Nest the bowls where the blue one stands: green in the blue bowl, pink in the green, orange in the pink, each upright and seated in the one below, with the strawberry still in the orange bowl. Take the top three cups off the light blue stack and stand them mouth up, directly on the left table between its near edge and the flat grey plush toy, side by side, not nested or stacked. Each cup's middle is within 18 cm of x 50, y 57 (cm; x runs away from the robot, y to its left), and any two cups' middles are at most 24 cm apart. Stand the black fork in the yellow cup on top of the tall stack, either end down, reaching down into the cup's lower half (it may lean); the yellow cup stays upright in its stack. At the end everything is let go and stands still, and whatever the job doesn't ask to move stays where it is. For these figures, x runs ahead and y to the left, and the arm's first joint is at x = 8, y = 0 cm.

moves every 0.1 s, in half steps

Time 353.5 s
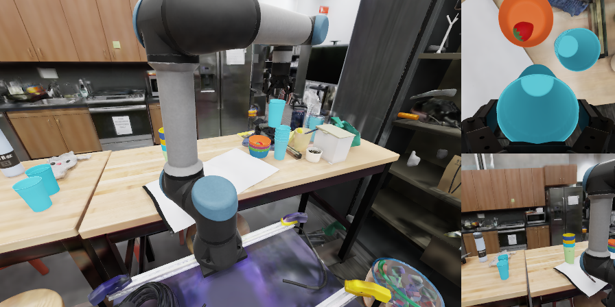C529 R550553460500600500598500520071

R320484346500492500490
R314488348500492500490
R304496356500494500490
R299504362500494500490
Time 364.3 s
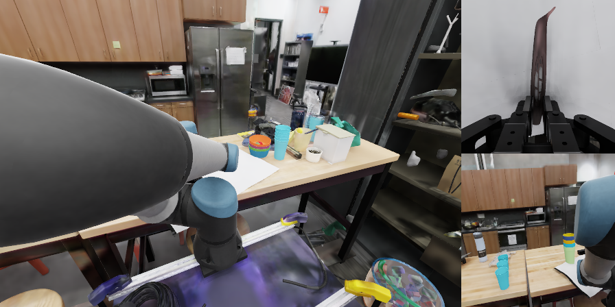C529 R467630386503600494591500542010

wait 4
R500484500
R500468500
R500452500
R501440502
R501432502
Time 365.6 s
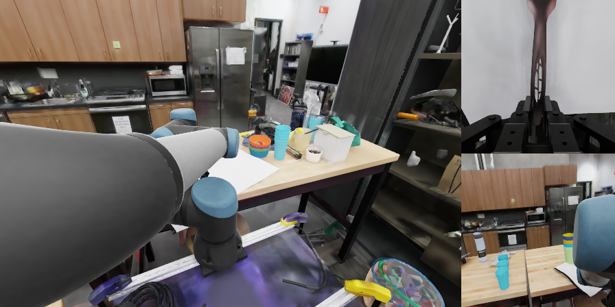C529 R467619386503600493591500542010

R500484503
R500490503
R500492503
R501496502
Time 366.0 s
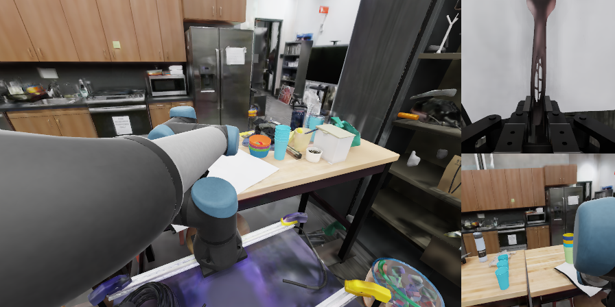C529 R467617386503600494591500542010

hold
hold
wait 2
R501484504496500498490
R503466508
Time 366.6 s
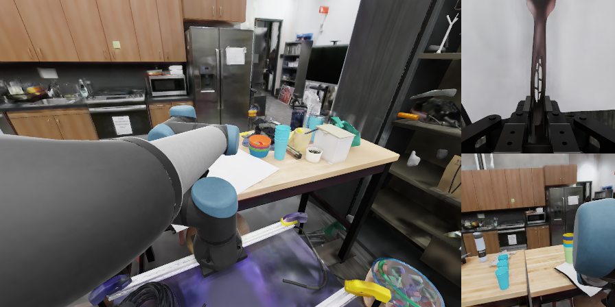C529 R467617386503600494591500542010

R508432517492500496490
R511402524488500494490
R516362533484500492490
R519330541481500492490
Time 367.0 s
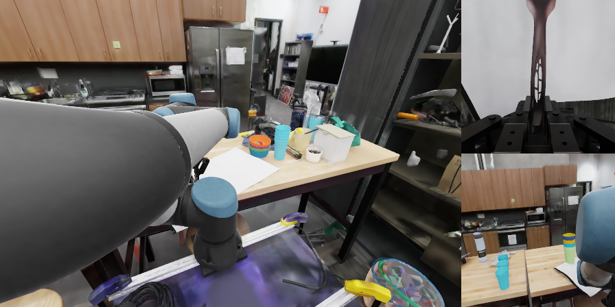C529 R469606389505599490591500542010

R521306547478500492490
R524292550477500490490
R523284553477500490490
R525280554476500488490
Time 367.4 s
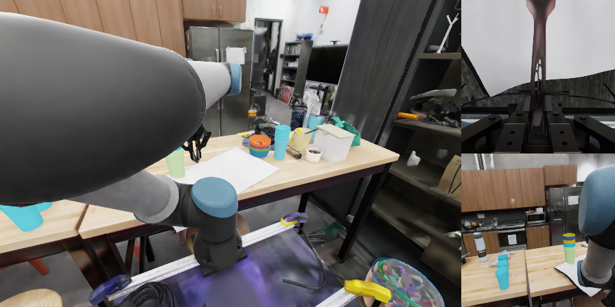C529 R471582395509598481591500542010

R519280556472500486490
R513280559469500486490
R498288565460500481490
R483296569452500477490
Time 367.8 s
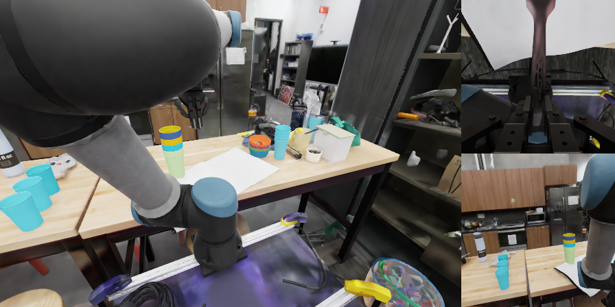C529 R473555402514594469591500542010

R459312575439500471490
R439328581429500467490
R414354585416498461490
R396376588408498457490
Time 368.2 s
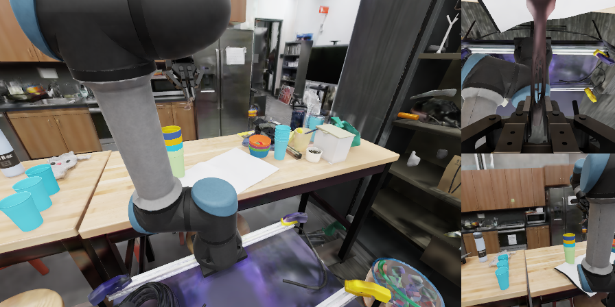C529 R467533411525579444591501542010

R382410589404498455490
R374436588402498452490
R376478581409498454490
R380512573414498458490
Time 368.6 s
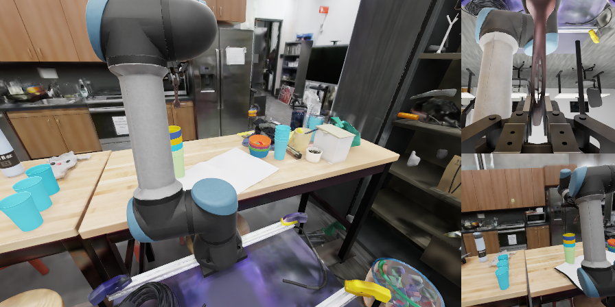C529 R453524421537546419591501542010

R397554563429498464490
R411586552438500469490
R435616538456500479490
R454638526469500483490
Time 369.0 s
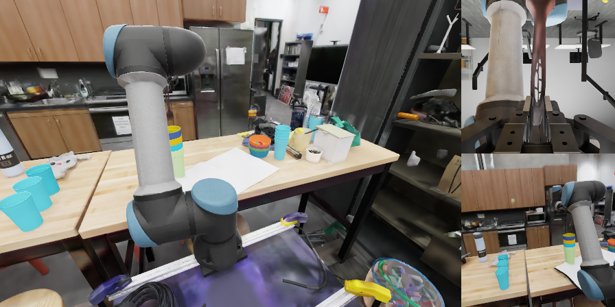C529 R442533428542518411591500542010

R471650515481500489490
R483658508488500494490
R490654503493500498491
R493650501
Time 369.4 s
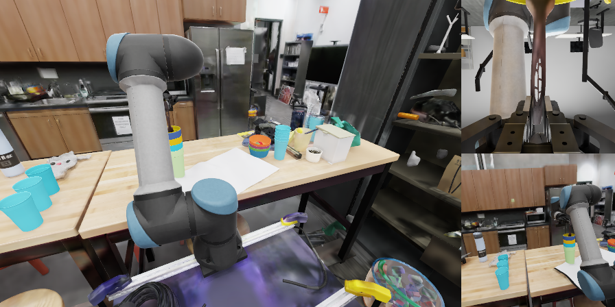C529 R440550429542512410591500542010

R496630498
R496614498
R498586497
R499564498
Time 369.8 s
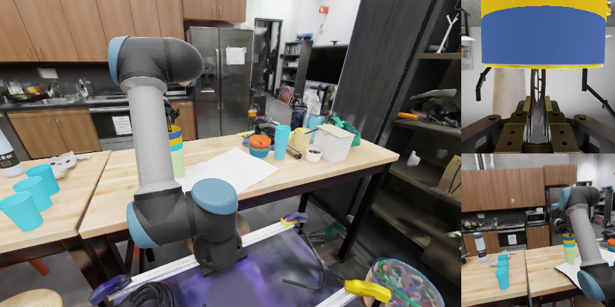C529 R440563429542512410591500542010

R499542498
R499526498
R497516500
R497512500
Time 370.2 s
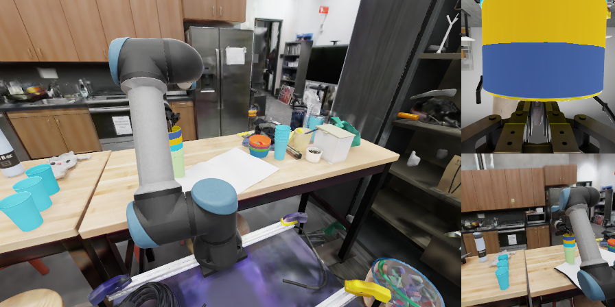C529 R440567429542511410591500542010

R497508500
R499504498
hold
hold
